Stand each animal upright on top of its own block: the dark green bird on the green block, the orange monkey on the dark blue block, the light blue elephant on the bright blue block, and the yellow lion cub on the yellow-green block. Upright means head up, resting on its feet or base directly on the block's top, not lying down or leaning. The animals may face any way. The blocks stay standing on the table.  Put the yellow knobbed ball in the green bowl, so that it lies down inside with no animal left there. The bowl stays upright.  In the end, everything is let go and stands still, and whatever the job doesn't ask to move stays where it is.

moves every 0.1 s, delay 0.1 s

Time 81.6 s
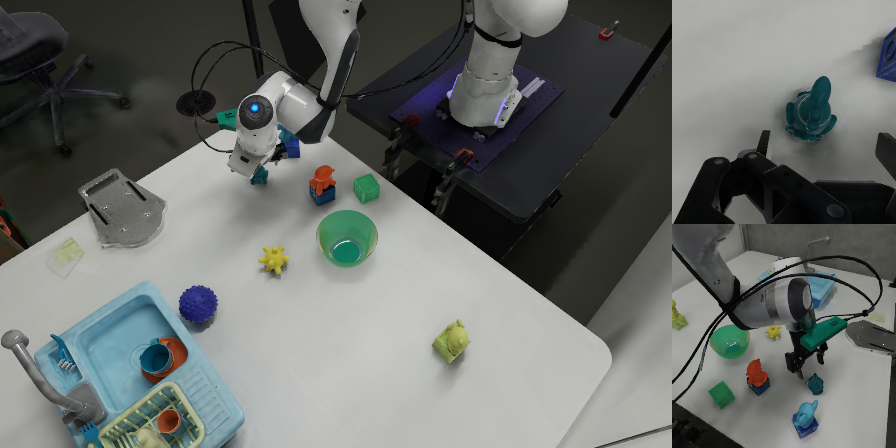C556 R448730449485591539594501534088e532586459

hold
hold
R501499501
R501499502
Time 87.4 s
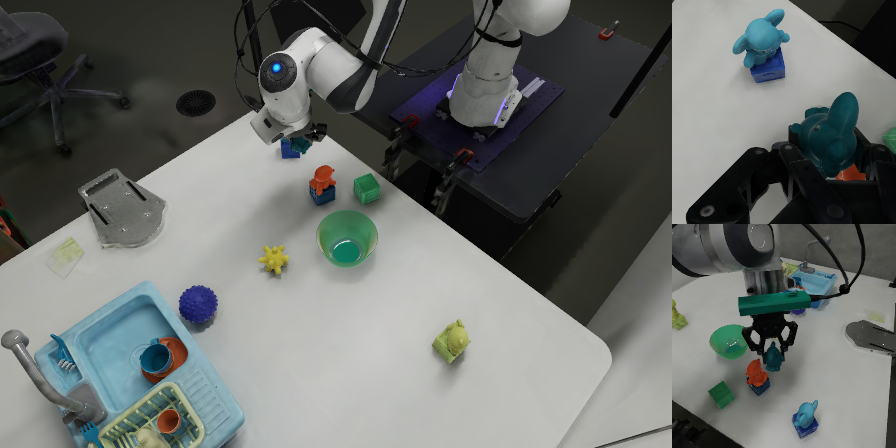C556 R481702447505590543599501486046e554561463

R547487496498511499490
R550490496498512499490
R556492495499514499490
R545492496499511499490
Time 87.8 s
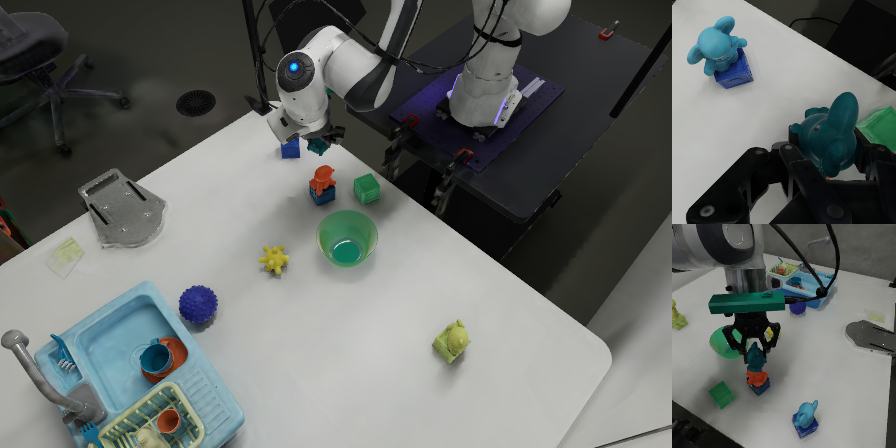C556 R493701444509591541597501476046e559558464

R545497496499511499490
R546502496498513499490
R551507495498515498490
R540505496498511499490
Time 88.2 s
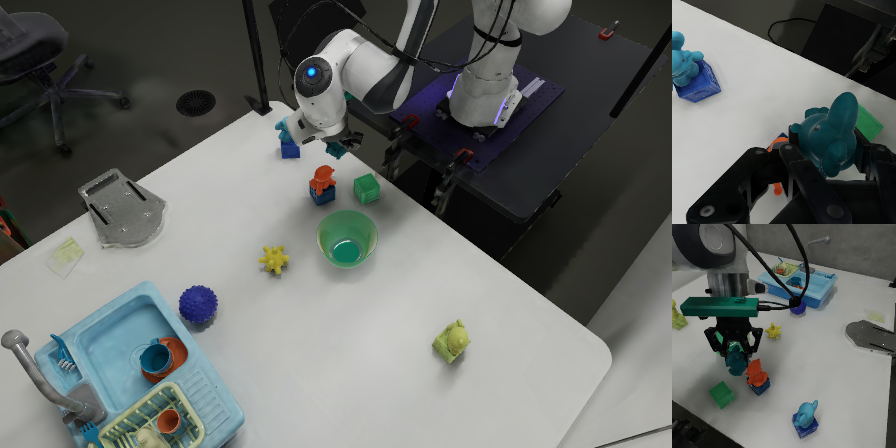C556 R505702443515590541594501465046e562556464

R536512494497512500490
R533519494497513500490
R534524493497515500490
R527522494497512500490
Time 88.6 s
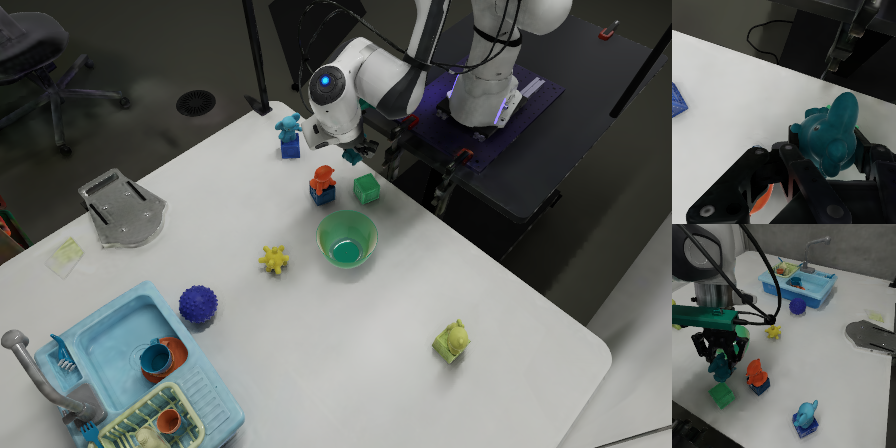C556 R515707442520590539589501454046e563556463

R520524495498510500490
R513524496498509500490
R510523496498508500490
R508522496498508499490
